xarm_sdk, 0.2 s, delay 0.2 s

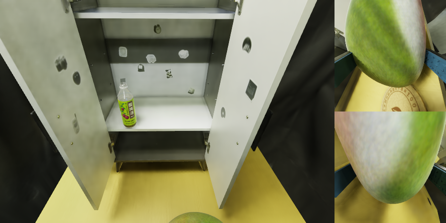R 232 -218 65, 73 64 -24, 54 -34 77, 94. L 208 13 65, 52 -81 -27, -65 -17 -74, 94. Base. Camera 56 -1 812, 81 -2 -58, -2 -100 0
right.set_servo_cartesian([232.2, -217.7, 65.3, 107.0, -36.5, 121.1])
right.set_gripper_position(850)
left.set_servo_cartesian([208.2, 12.8, 65.0, -109.8, -37.8, -134.7])
left.set_gripper_position(850)
base.move(0.0, 0.0, 0.0)

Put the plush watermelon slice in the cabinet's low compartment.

right.set_servo_cartesian([237.6, -208.1, 69.2, 105.9, -35.8, 121.1])
right.set_gripper_position(848)
left.set_servo_cartesian([213.1, 19.0, 71.3, -108.5, -35.7, -134.5])
